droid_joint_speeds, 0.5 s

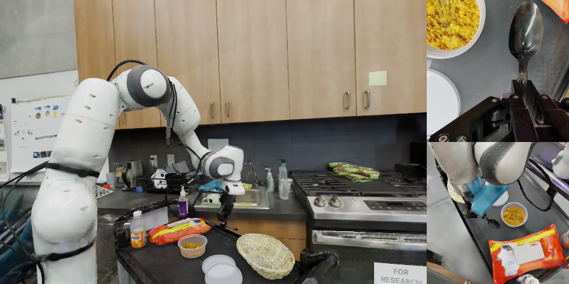R joints -17 17 7 -124 12 138 62, 544 -59 81, -3 19 -98, 99 15 -1, 12. Camera -175 -549 467, 81 59 -3, 59 -81 -4

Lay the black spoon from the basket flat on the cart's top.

[-0.01, 0.11, 0.01, -0.03, 0.10, 0.13, -0.05, 1.00]
